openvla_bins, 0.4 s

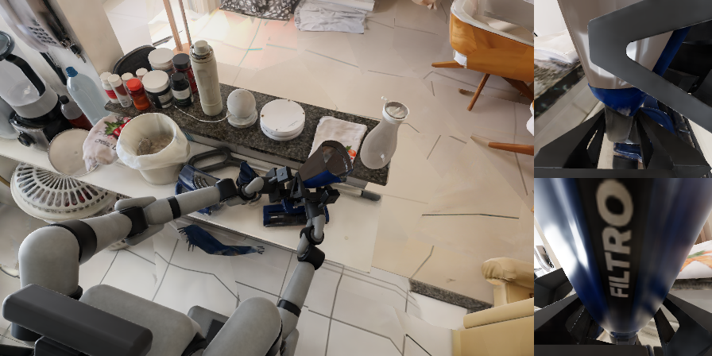R 129 -9 988, -17 -96 22, 89 -5 45, 73. L 96 26 1056, 90 3 44, 14 93 -35, 43. Camera 999, 0 -53 -85

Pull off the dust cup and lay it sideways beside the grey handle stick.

132 125 116 138 135 128 91 125 131 134 128 128 128 0
